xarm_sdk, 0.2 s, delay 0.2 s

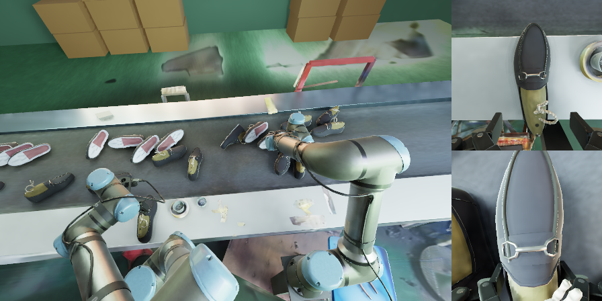R 633 -397 10, -1 0 -100, 47 88 0, 72. L 276 406 140, 0 0 -100, 0 -100 0, 87. Camera -69 3 978, 63 -2 -78, -8 -100 -3
right.set_servo_cartesian([632.8, -396.6, 9.9, -179.9, -0.7, 152.0])
right.set_gripper_position(697)
left.set_servo_cartesian([275.9, 405.8, 140.2, 179.7, 0.1, 0.2])
left.set_gripper_position(848)

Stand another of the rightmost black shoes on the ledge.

right.set_servo_cartesian([634.3, -396.0, 39.5, -180.2, -0.4, 151.9])
right.set_gripper_position(308)
left.set_servo_cartesian([276.1, 405.9, 140.3, 179.7, 0.1, 0.2])
